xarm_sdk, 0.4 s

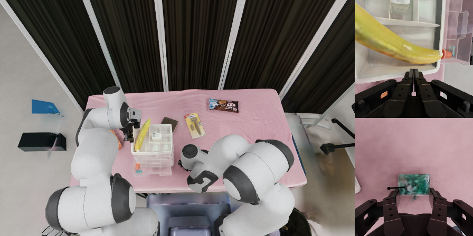R 307 -23 37, 8 -3 -100, -32 -95 0, 46. L 404 284 246, -21 -7 -98, -98 -1 21, 2. Camera -99 26 1244, 53 1 -85, -1 -100 -2
right.set_servo_cartesian([307.3, -23.2, 36.9, 179.8, -5.1, -18.8])
right.set_gripper_position(459)
left.set_servo_cartesian([403.8, 284.1, 245.6, 168.0, -3.6, -88.7])
left.set_gripper_position(16)

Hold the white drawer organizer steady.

right.set_servo_cartesian([320.3, -21.0, 23.7, 179.8, -5.3, -19.1])
right.set_gripper_position(60)
left.set_servo_cartesian([404.9, 283.8, 238.6, 167.9, -3.8, -88.9])
left.set_gripper_position(5)
